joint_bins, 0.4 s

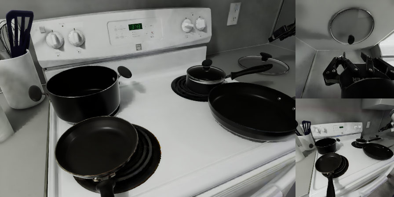R joints -24 22 -5 -105 65 161 -78, 678 -374 144, 71 -9 -70, 13 99 1, 66. Camera 201 574 390, 74 -41 -54, -49 -87 -2

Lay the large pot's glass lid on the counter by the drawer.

done
